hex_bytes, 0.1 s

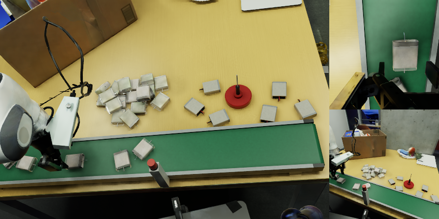R -458 787 374, 0 100 -2, -2 -2 -100, 64. Camera 871, -19 84 52, 98 22 0

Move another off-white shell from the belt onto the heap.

80080080080A7FF800458
